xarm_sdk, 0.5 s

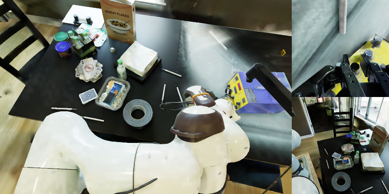R 378 -690 31, 55 -59 -59, 73 0 68, 26. Camera -10 -188 809, 44 -3 -90, 0 -100 4
arm.set_servo_cartesian([377.8, -690.5, 30.6, 130.9, 25.3, 63.3])
arm.set_gripper_position(247)

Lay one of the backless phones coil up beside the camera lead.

arm.set_servo_cartesian([376.6, -697.2, 37.2, 129.2, 24.4, 61.7])
arm.set_gripper_position(311)
